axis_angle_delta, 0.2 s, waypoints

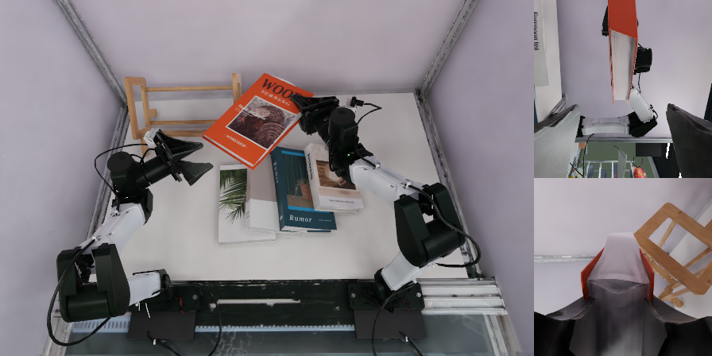R 466 -79 282, 93 36 -8, -6 -6 -100, 28. L 304 176 278, 55 -83 2, 6 7 100, 80. Camera -139 -19 965, 48 3 -88, 0 -100 -4

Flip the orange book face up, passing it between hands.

right position: 0.1 0.0 0.3; rotation: -0.37 -0.65 -0.67 0.4; gripper: 1.2
left position: 0.0 0.0 -0.3; rotation: 0.23 0.94 -0.26 0.7; gripper: 8.1
